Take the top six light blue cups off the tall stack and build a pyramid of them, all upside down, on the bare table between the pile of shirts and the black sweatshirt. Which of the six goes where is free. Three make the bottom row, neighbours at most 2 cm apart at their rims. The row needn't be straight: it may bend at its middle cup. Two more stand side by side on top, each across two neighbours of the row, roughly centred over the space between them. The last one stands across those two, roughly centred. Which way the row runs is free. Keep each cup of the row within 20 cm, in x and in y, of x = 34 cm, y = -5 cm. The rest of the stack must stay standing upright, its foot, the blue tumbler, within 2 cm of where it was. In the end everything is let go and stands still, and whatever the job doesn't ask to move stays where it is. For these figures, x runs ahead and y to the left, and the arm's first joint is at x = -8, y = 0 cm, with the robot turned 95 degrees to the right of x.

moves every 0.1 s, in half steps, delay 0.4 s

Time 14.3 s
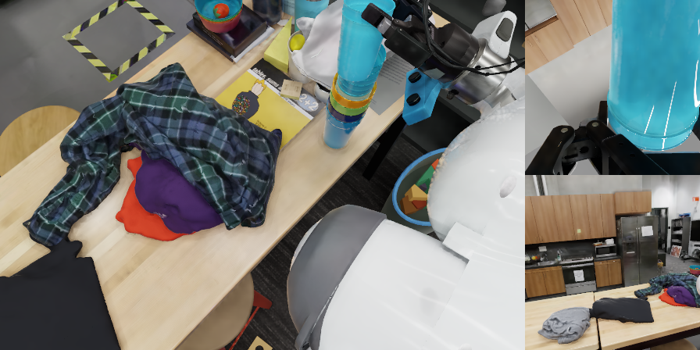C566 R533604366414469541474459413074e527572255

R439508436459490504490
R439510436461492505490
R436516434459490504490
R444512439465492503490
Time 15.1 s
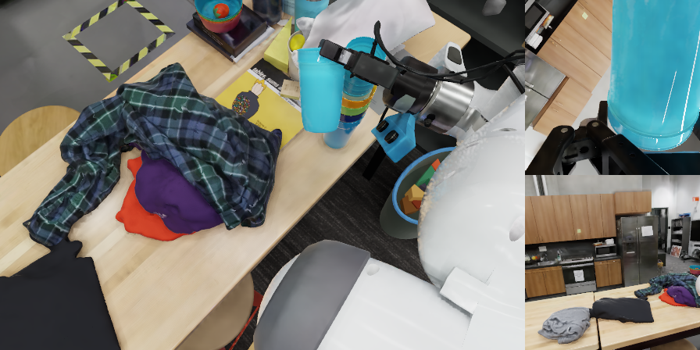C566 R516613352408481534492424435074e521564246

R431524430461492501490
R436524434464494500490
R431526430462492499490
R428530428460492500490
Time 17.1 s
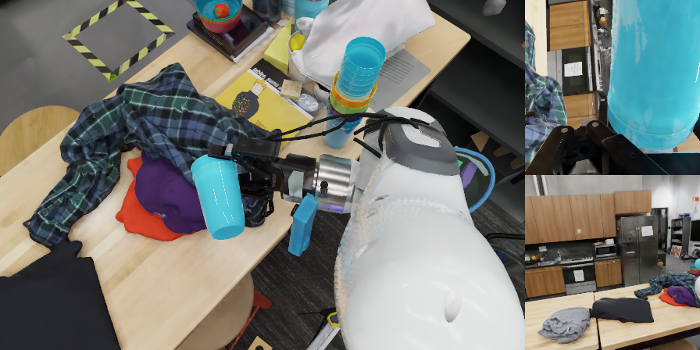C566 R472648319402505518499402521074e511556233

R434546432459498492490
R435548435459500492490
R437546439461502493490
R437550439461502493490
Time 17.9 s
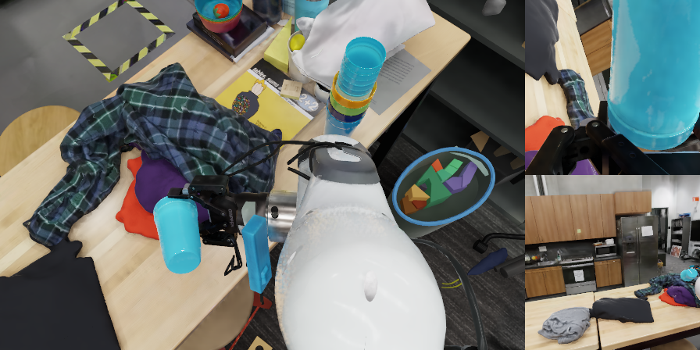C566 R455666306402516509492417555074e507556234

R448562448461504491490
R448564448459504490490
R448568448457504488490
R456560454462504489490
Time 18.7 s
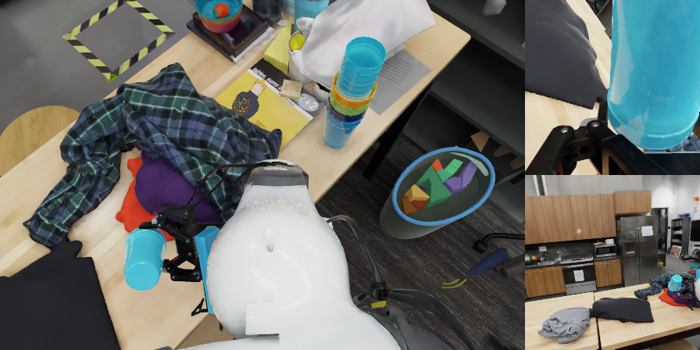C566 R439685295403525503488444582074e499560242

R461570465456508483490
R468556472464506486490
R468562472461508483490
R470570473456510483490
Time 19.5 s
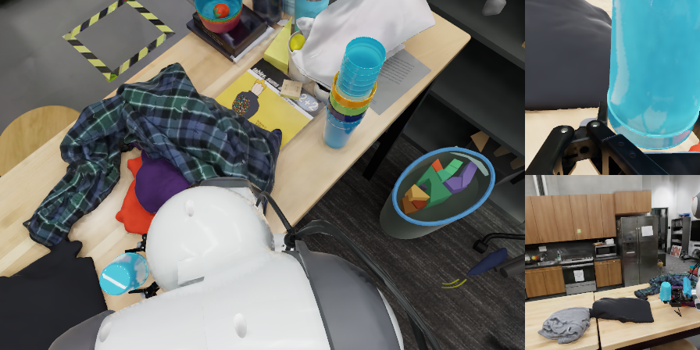C566 R429702288406535498489477597074e491567251

R496544488483504489490
R499538490487504491490
R499528490489504491490
R501524488493502493490
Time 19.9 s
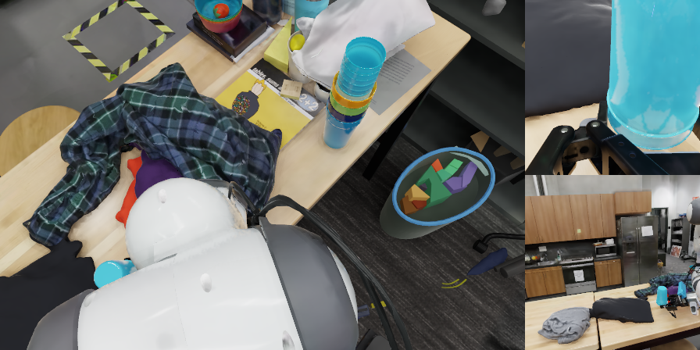C566 R425713286408539495493495600074e486572256

R501522488494500494490
R501520488496500492490
R501516488497500493490
R501512488497500493490
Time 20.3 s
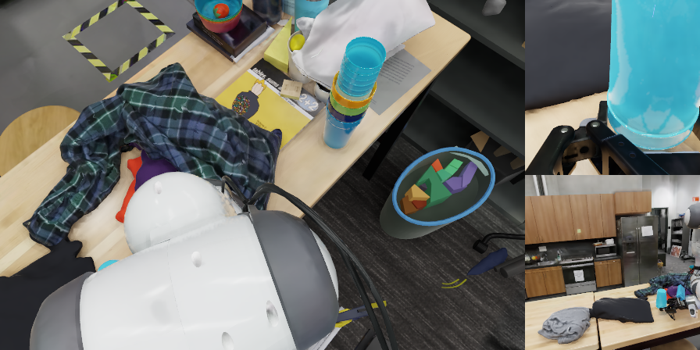C566 R425717286408540495494498600074e485575260

R502510487497500493490
R502508487
R502506487
R502504487
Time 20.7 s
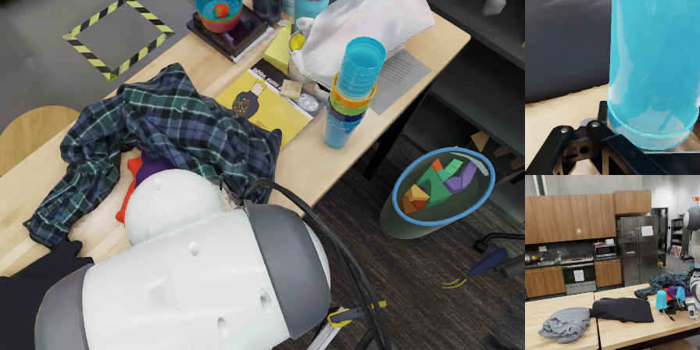C566 R425720286409540495494499600074e484577261

R502502487
R502500487
R502498487
R502498487
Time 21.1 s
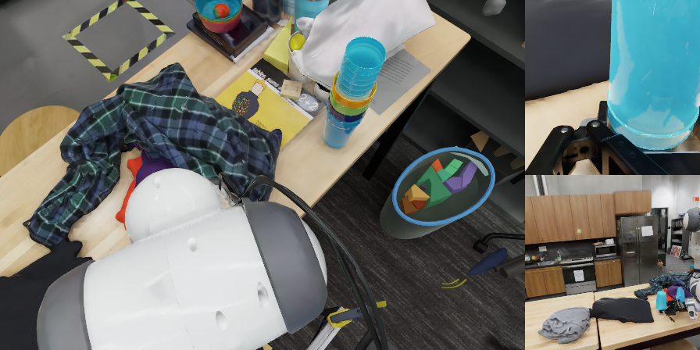C566 R425721286409540494494500600074e484578262

R503496488
R506492492
R507492493
R509492494
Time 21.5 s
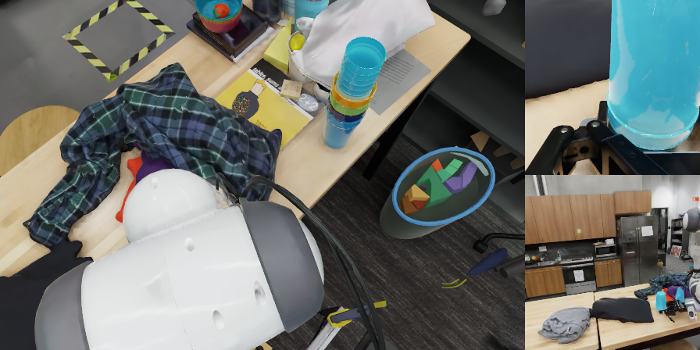C566 R424722285409542494493500600074e483578262

R508492496
R507492497
R503492499
R501494503
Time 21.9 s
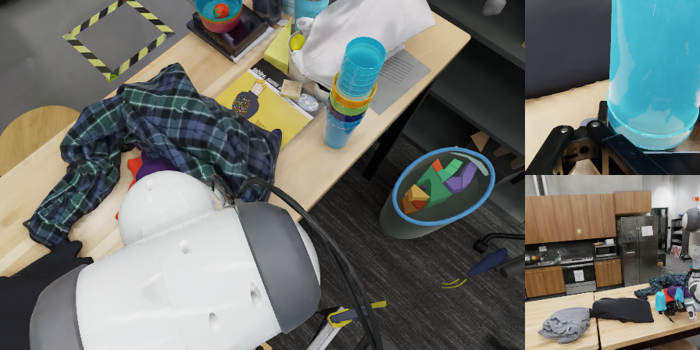C566 R425722285410543494493500600074e483578261

R499496502
hold
hold
hold
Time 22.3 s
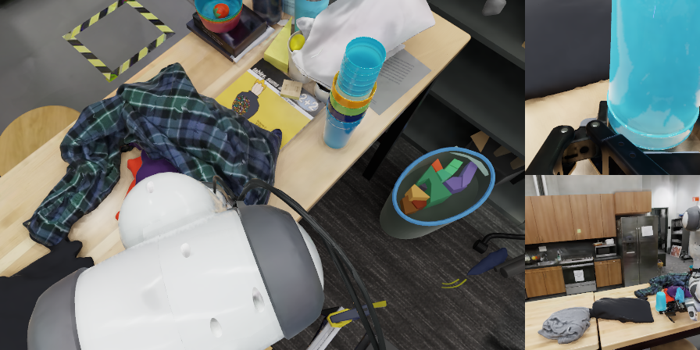C566 R425721284410543494494501600074e483577260

hold
R500502500502500501515
R500502500502500501515
R500502500502500501515
R500502500502500501509
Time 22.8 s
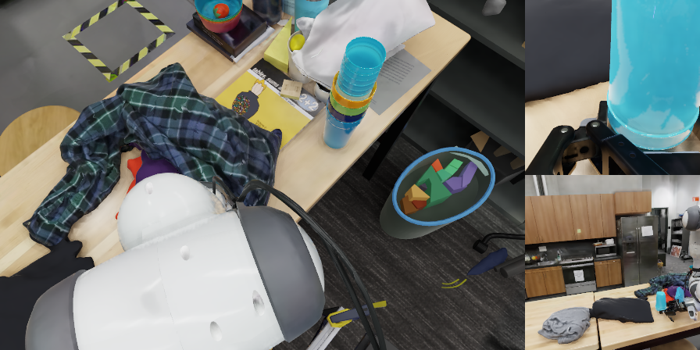C566 R425721284410543494494501600074e483577260

hold
hold
hold
hold
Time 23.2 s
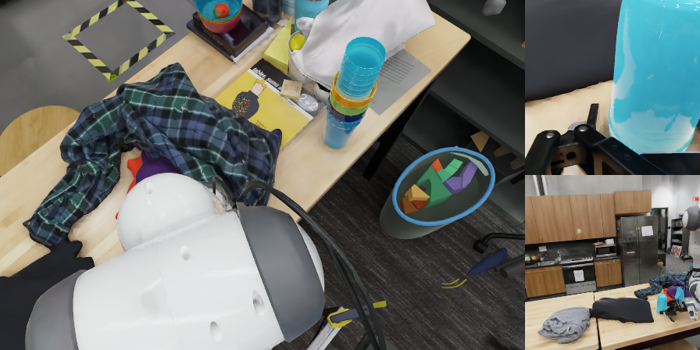C566 R425721284410543494494501600088e483577260

hold
hold
hold
R507496500
R516490501
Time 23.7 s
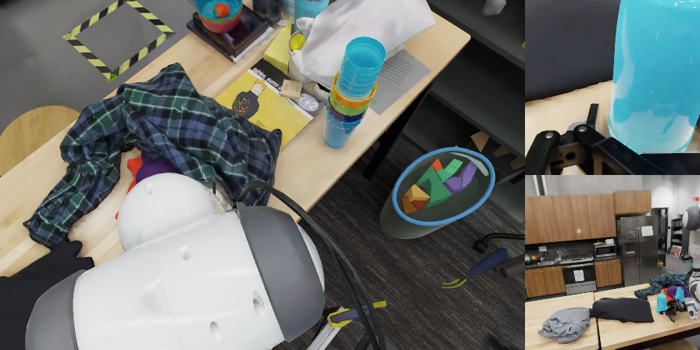C566 R425721284410543494494500600088e483577260

R537474503
R555458503502498504500
R570434503510494507500
R576414505519492508500
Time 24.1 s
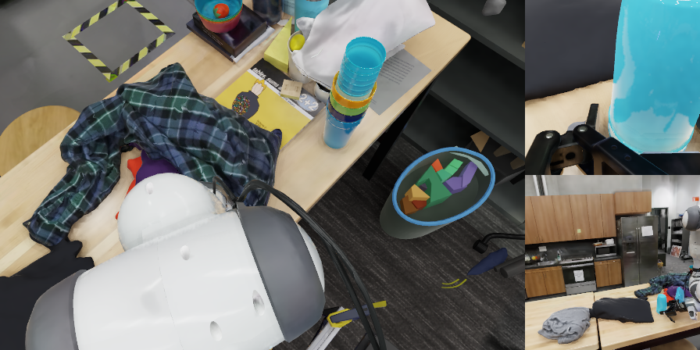C566 R426721285410543495494500600088e484576260

R575402507530490513500
R569396505539488514500
R570396506545486515500
R572400507548486515500
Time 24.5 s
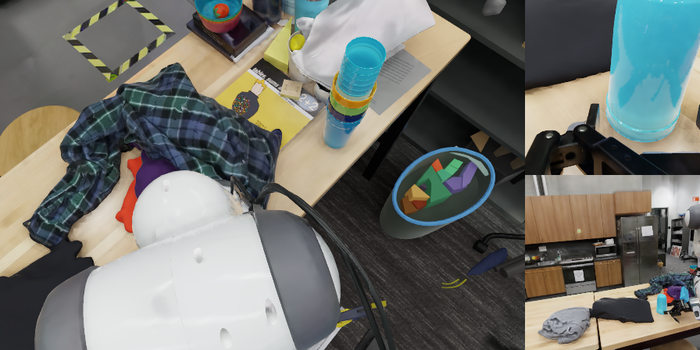C566 R436715286409541496493494600088e488573257

R580402513549488516500
R587406517550488514500
R594410522550490514500
R599414525552490513500
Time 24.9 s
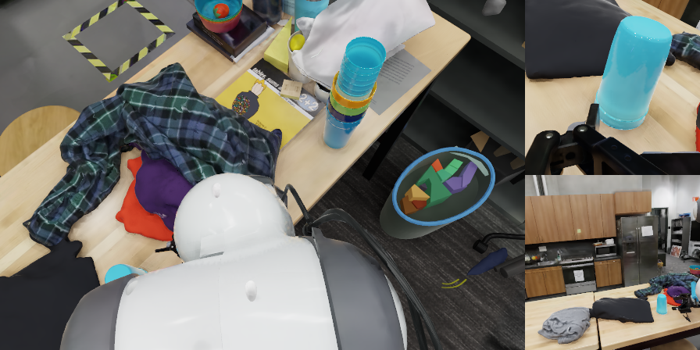C566 R444704289407536499489474596088e495567253

R596422525547492512500
R590432527544492510500
R579442526539492507500
R577450529537492505500
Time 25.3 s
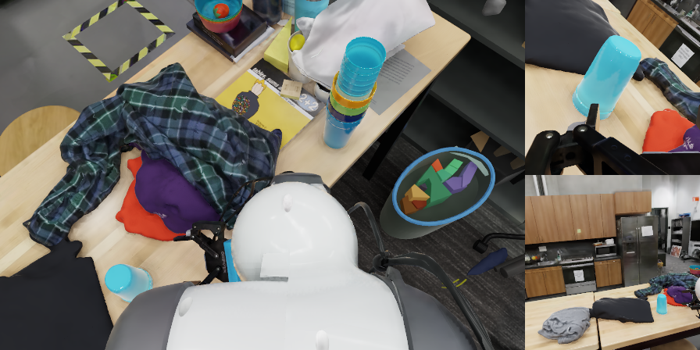C566 R460690293404527505489446584088e504563247

R578452530537492505500
R577456529534494506500
R583458531534494503500
R586462533534494503500
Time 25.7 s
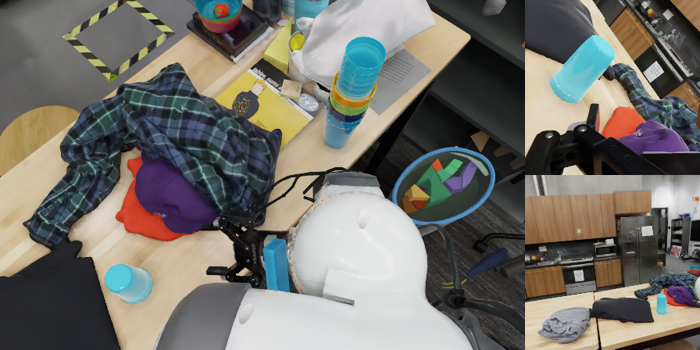C566 R470683297403521509492431572088e509561245

R584466532534494503500
R588470534534494503500
R589476535534494503500
R586480533532494502500
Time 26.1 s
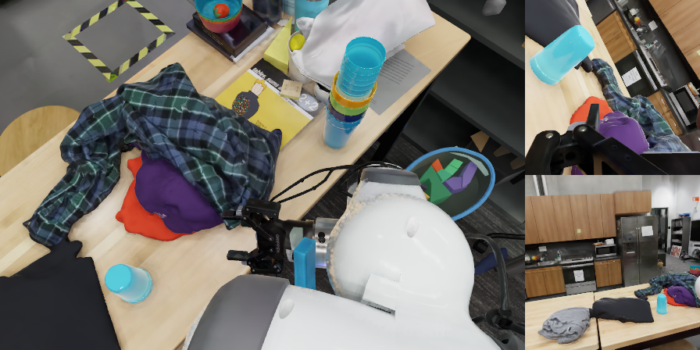C566 R481675302402516513494418557088e513561244

R588482534533494501500
R589482535533494501500
R583484534531494501500
R587484536533496501500
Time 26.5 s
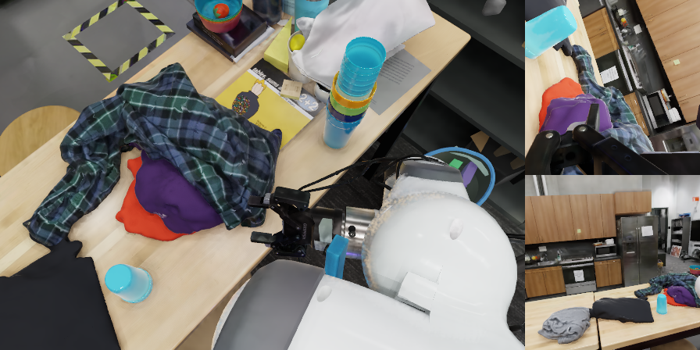C566 R492669308402510518498409541088e517563246

R588486537534496499500
R582488535532496499500
R584488539533498501500
R585486545536500500500
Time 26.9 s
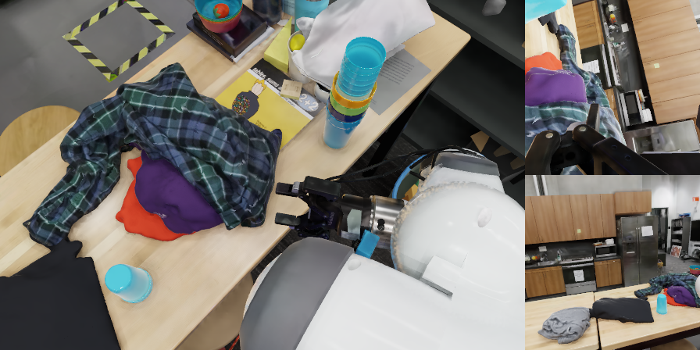C566 R504665313402506521499403523088e521565249

R577490544531500501500
R579490548533502501500
R581490551538502501500
R569492544533502501500
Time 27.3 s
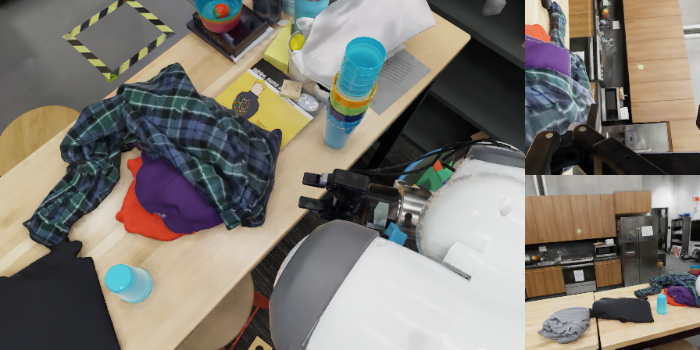C566 R515661318403501524500400505088e525569252

R572494548535502502500
R575492550539504499500
R562496544532502499500
R567496547534504499500
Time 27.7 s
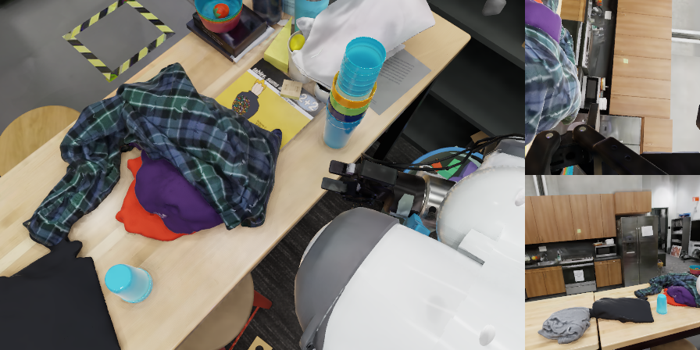C566 R525658324404497528499401486088e530573256

R571492552539506499500
R577490558546508499500
R578492559550510497500
R576496560550510497500
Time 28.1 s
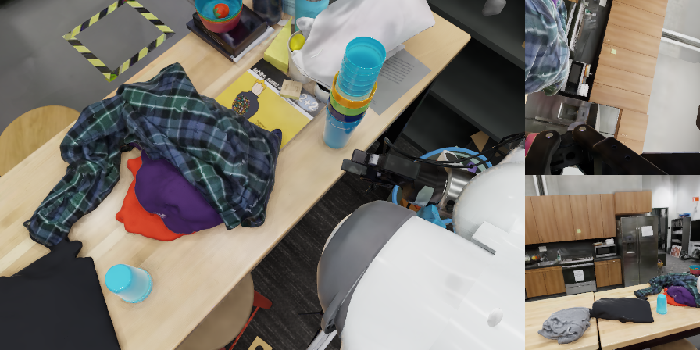C566 R534655330405492531498405469088e535578258

R571498559551512495500
R565498558551512495500
R559500556551514495500
R553500554550514493500
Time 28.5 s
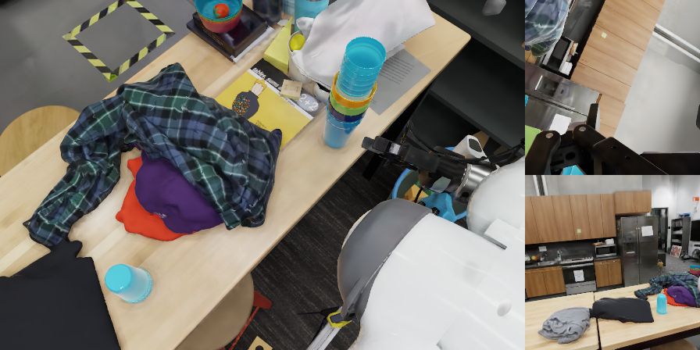C566 R544652339408486537492415448088e540583261

R548500554550514493500
R542500552549516492500
R538500552549518492500
R533500548549518492500
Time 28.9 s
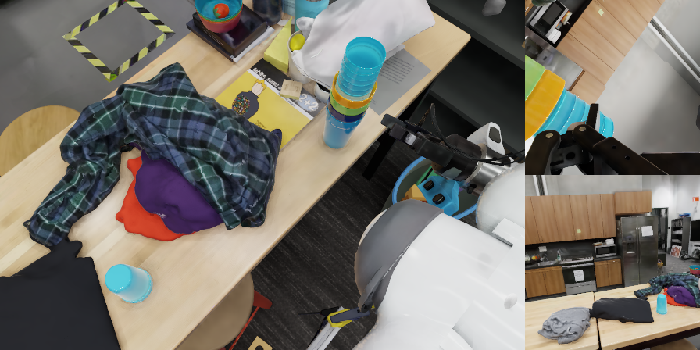C566 R553651348412478542482434427088e545590263

R528502548550520490500
R522504546548522489500
R518504545547522488500
R513506535533516491500
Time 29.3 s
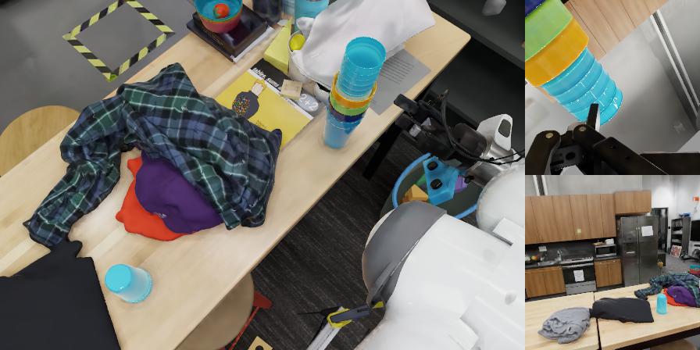C566 R557649355416471546471454416088e548595264

R511506534530516491500
R509506533527516492500
R509506533527516492500
R508508527519512493500
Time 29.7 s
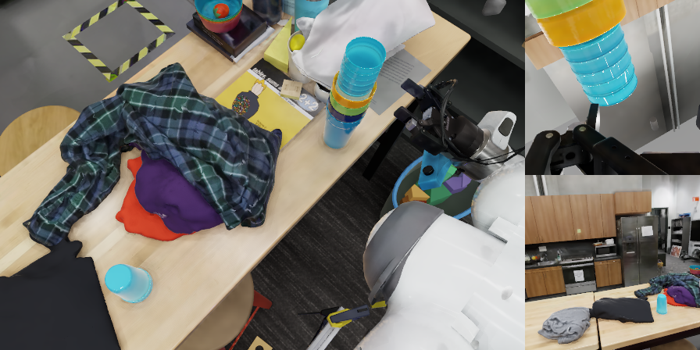C566 R558649360420464547460474412088e549598265

R507510526519512493500
R507508526520512492500
R504508527520514492500
R502508526517512492500
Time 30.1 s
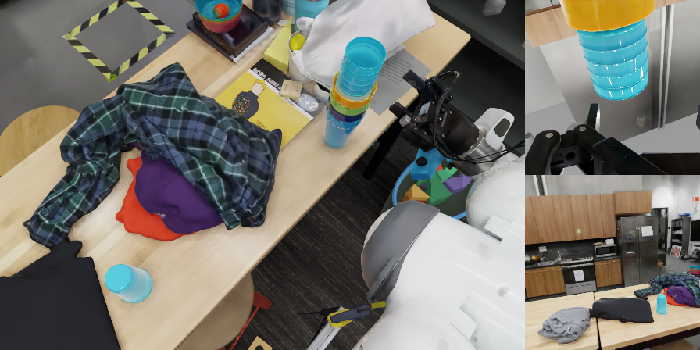C566 R558648363422461549452487413088e549599266

R503510524513510494500
R504510519509506497500
R506510516505504496500
R506510513
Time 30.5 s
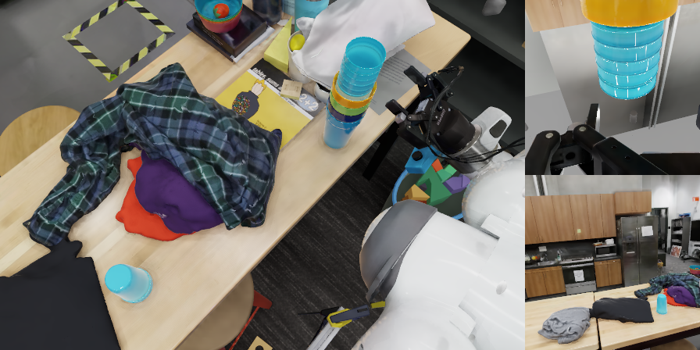C566 R558648364424458550447495415088e549600266

R506510513
R506510513
R505508511
R504506508
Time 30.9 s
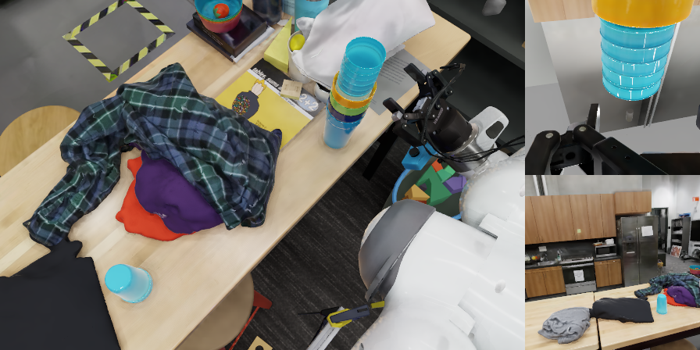C566 R558648365425457550445499417088e549601267

R505504503
R503504499
hold
hold
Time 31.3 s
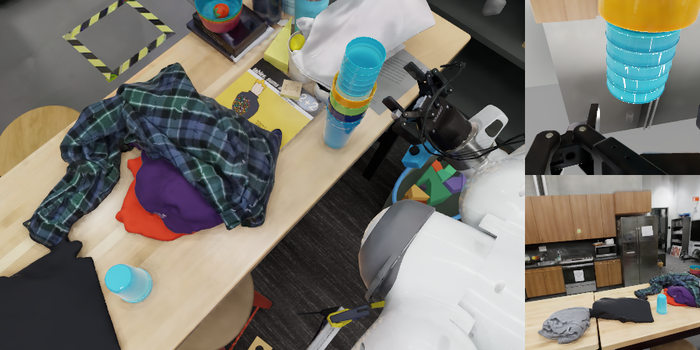C566 R558649367425458551444500417088e549602267

R497498498
R497498498
R497498498
R497500498
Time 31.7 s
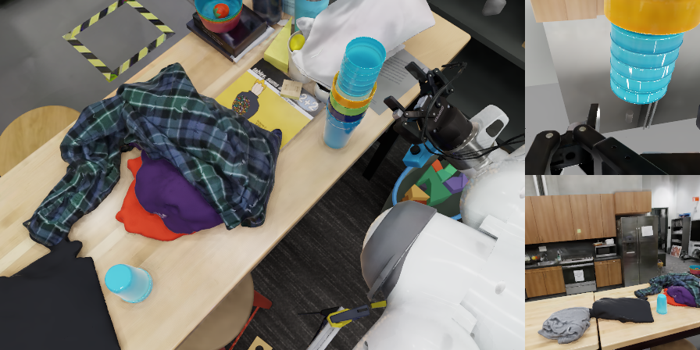C566 R559649367425458551444500417088e550602267

R498500496
hold
hold
hold
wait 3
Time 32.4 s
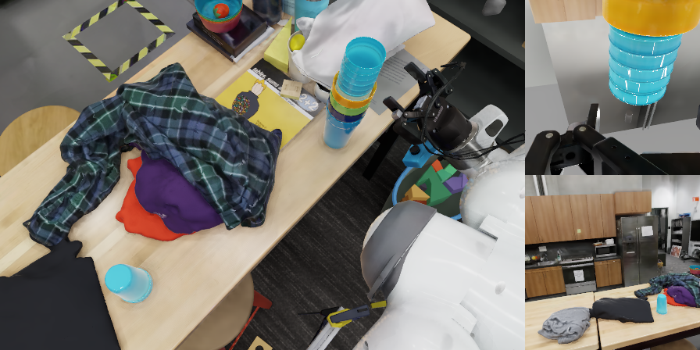C566 R559649367425458550444500417088e550602267

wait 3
R489492505
R479486513
R459476526
R446472534
R452476533
R455478532
R463480526496504502500
R470484523495506504500
R474486521497506505500
